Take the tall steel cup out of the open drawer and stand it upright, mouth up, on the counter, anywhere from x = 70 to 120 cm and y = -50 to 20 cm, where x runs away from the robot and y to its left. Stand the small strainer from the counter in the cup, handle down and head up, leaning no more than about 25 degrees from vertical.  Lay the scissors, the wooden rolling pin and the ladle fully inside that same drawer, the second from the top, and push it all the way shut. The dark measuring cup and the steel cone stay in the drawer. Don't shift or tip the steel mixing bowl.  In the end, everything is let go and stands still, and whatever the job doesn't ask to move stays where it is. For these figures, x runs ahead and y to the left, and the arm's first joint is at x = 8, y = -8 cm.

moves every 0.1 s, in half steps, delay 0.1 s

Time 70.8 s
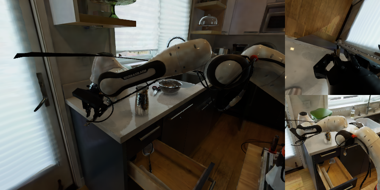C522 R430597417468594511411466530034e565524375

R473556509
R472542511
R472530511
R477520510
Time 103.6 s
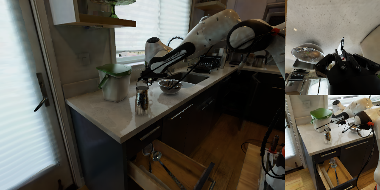C522 R512575505499587550400499499023e595493389

R577488380495460496490
R566492397497468497490
R565492394497468497490
R563490392499466497490
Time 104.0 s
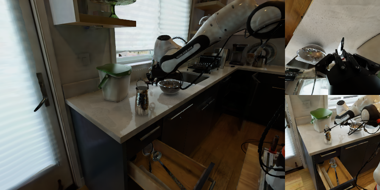C522 R520573495492587548401499485023e604482382

R568490385499464497490
R558490400498470499490
R559492396496470499490
R559494392496470499490
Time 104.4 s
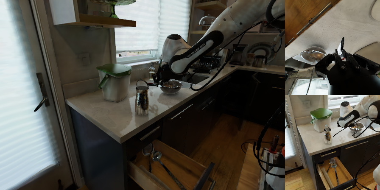C522 R528572485487588546404500473023e612476375

R562496385496468499490
R552496400496474499490
R554496399496476499490
R556498395497476497490
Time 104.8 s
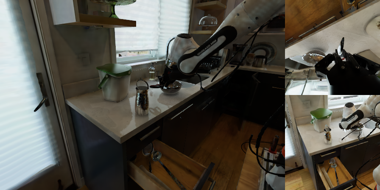C522 R534572474483589542407500463023e619471368

R559502388495476496490
R550500404497480497490
R551502402497480497490
R551502397497478497490
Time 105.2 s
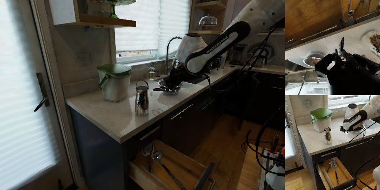C522 R541573464482591538410501456023e625468361

R554506388497476497490
R545504401497480497490
R545506400497480497490
R545508395497478497490
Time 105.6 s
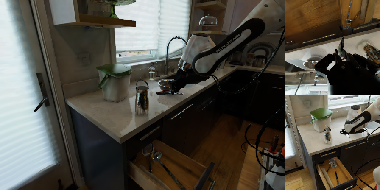C522 R547574453481592534413501450023e632466354

R550512387496476494490
R544508403498480495490
R542510398498480495490
R539512393496478494490
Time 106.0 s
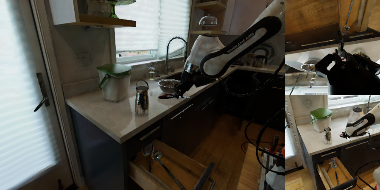C522 R551576442480593531417501444023e638466347

R539518384494476493490
R534514402494480493490
R530514400496480494490
R525518396494478493490
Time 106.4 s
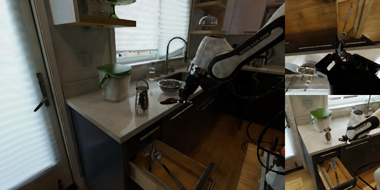C522 R553578430480594527422502437023e644466342

R521522386494476493490
R520520405496480494490
R517524406496480494490
R514528403496480494490
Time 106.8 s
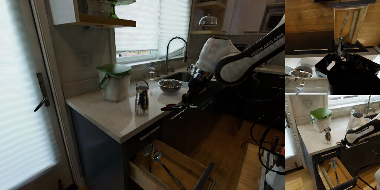C522 R553580419480595523427501432023e649467339

R511534393495478492490
R511530410497482492490
R511540416497480492490
R509552422497480492490
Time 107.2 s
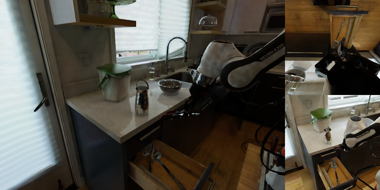C522 R552585406480596519433501426023e652467338

R508566419495476492490
R506556434496480494490
R502570451498478495490
R499584465497478497490
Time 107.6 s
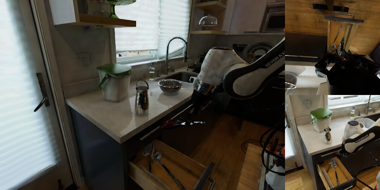C522 R552592397483597514438500421023e650467340

R496600471496476494490
R499586476496480494490
R499590480495482496490
R499594487497484497490
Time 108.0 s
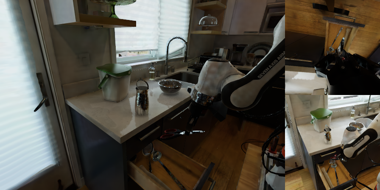C522 R552603393484598511445500417023e641466346

R496600488497484497490
R498584489499488497490
R500588489499490497490
R497590492500492500490
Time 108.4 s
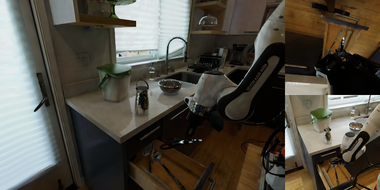C522 R552614393485598509448499415023e629466352

R498598493500492500490
R498582493500492500490
R498588493500492500490
R497592492500492500490
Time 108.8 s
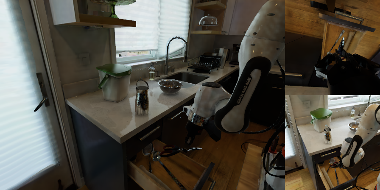C522 R552627392485598508448499414023e613471360

R497600492500494500490
R499582491500494500490
R499586491500494500490
R497590490500494500490
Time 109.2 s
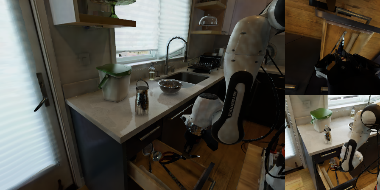C522 R552639393485599508449499414023e600478366

R497596490502494501490
R497580490501494503490
R498580489
R498578489
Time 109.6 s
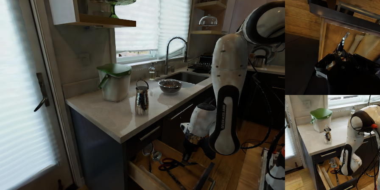C522 R552650393485599508449500414023e589487371

R498556489
R496550488
R496546488
R496542488
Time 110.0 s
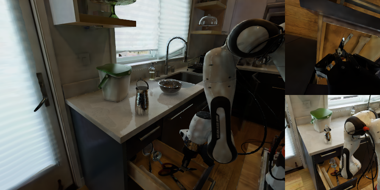C522 R552661393485599508450500414023e580497375

R499540485
R503540482
R503530482
R505526481
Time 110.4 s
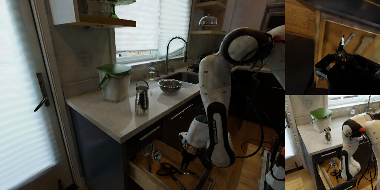C522 R551666394484598509450500414023e577503377

R505524481
R505524481
R503526480
R503526480
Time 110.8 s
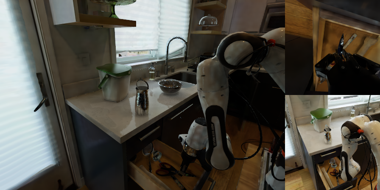C522 R551669394484598509450500413023e575506378

R503522480
R503516480
R504510478
R504504478498498499515
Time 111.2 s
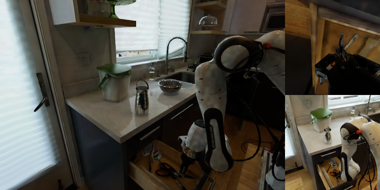C522 R551671394484598509450500413022e574508378

R504502478498498499515
R505502481498498499515
R504500484498498499509
R504496491
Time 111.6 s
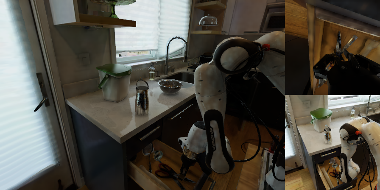C522 R551672392485599508451500413037e573509378

R501494496
R501492498
R501492498
R501492498
R501494498
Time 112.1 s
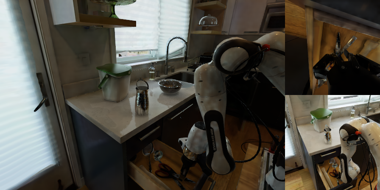C522 R551672392485599508451500413037e573509377

R501494498
R500494500
R500494500
R500494500
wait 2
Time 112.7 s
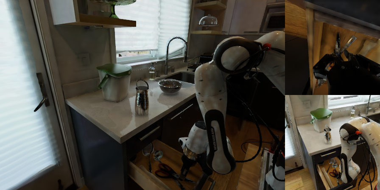C522 R551672392485598508451500413037e573509377

hold
hold
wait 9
R503456499
R504408495
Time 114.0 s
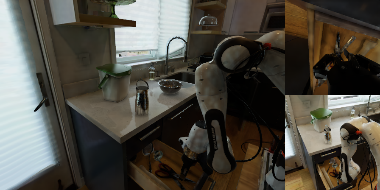C522 R551671392484598508451499413037e574507377

R507364481
R511334466499500497500
R515336433497500492500
R517346401495500490500
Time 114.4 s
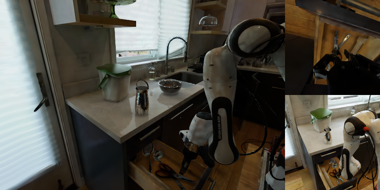C522 R551657390485599507452499413037e582494372

R516384388495502490463
R516420388497502492463
R515450394497504492465
R513472428498504495474
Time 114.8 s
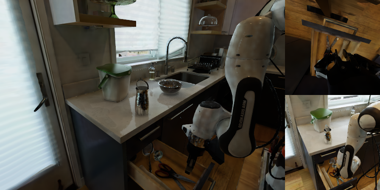C522 R552641373490599504453499412022e597478358

R508484435500504496483
R504492433500504496492
R503494420498504493500
R501494432
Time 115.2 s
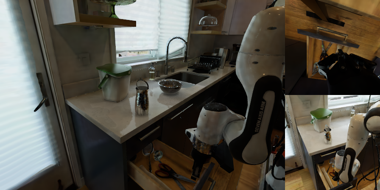C522 R554639362494600503452499412000e601475351

R498494428
R496496428498504495500
R498498418498504495500
R496498434498504495500e507500460
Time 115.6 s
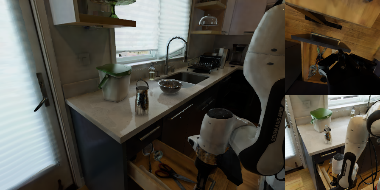C522 R555639350497600502453500412000e602474345

R489518435
R484540436497502497500
R483548449
R481576471
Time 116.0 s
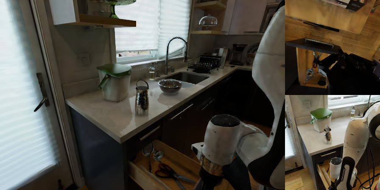C522 R556640339499600500451499413000e601475340

R477596493
R476584506
R474592511
R472594513
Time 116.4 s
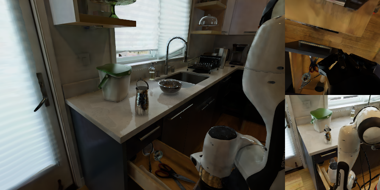C522 R556649337501600499451500413000e591481339

R465574512504500506500
R464554516503500508500
R460536519505498508500
R459522523505498508500
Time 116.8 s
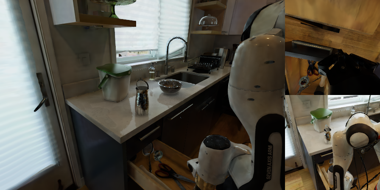C522 R554657338501600500450500413000e582489340

R459514527507498509500
R461512530507498509500
R456512536510498513500
R452512541510498513500
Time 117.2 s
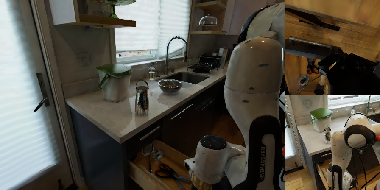C522 R550658340499600501450500414000e580490340

R438514555515500517500
R419514571518500520500
R416514573518500520500
R406514582520500521500
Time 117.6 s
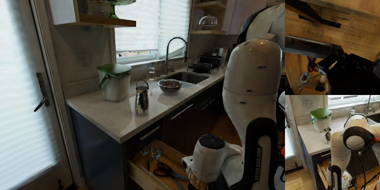C522 R547658343496600503450501414000e579491339

R401514588519500522500
R399514589521500523500
R396514592523500524500
R395514594523500524500
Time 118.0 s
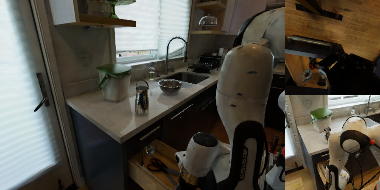C522 R536658353488599510448502415000e576494338

R396514592523500524500
R396514592523498524500
R395514594525498525500
R397512593525498523500
